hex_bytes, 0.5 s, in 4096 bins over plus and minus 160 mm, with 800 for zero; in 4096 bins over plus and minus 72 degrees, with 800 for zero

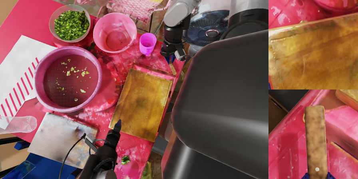R 208 795 325, 17 87 -47, -94 0 -34, 20. L -86 742 -35, 9 79 61, 33 -60 73, 94. Camera 841, 0 98 21, 100 0 0

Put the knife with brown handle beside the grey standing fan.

7967FB8A8800800800FFF80080080080080080014E
